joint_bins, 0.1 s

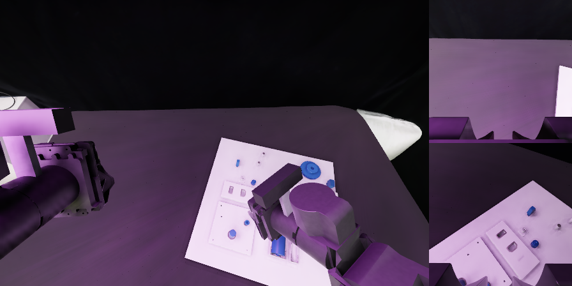R joints 31 79 43 -5 -3 0, 303 -60 86, 62 43 -66, 54 -84 -3, 33. L joints -1 72 72 -42 -1 0, 335 248 232, 74 0 -67, 0 -100 0, 25. Camera 208 49 547, 54 -3 -84, -5 -100 0

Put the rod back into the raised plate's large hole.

133 132 124 133 129 128 112 128 128 128 128 128 128 85
